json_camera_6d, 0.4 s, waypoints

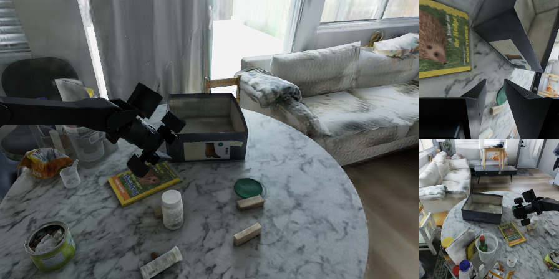R -106 38 737, 46 37 81, 62 -78 1, 26. Camera 565, 2 -83 -56
{"arm": {"position": [-0.106, 0.038, 0.737], "rotation": [-0.634, -0.499, 0.591, 0.623, -0.782, 0.008], "gripper": 0.026}}

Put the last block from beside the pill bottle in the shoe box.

{"arm": {"position": [-0.115, 0.083, 0.714], "rotation": [-0.853, -0.054, 0.518, 0.293, -0.871, 0.393], "gripper": 0.026}}
